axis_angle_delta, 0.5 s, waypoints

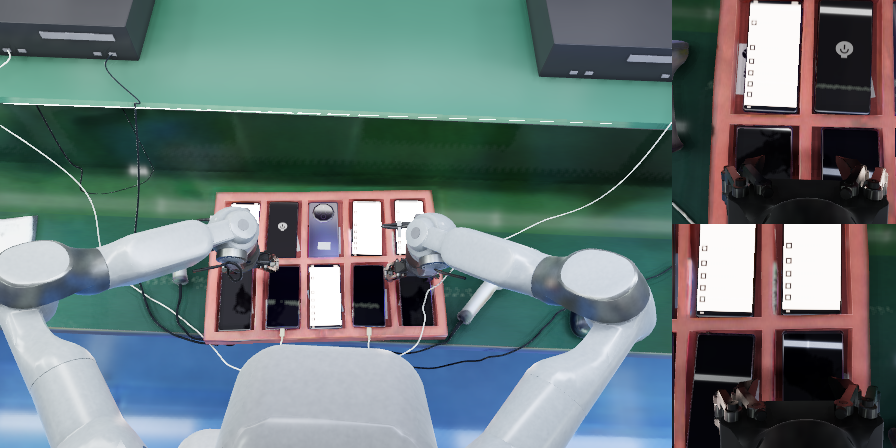R 508 -207 64, 12 5 -99, 7 -100 -4, 81. L 506 157 84, 17 1 -99, 8 -100 0, 82. Camera -6 -39 1314, 47 0 -88, 4 -100 1

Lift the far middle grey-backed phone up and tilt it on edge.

right position: 1.7 -1.8 0.2; rotation: -1.00 -0.07 -0.04 2.3; gripper: 8.1
left position: 12.2 -13.6 -0.7; rotation: 0.16 -0.98 -0.15 2.6; gripper: 8.1
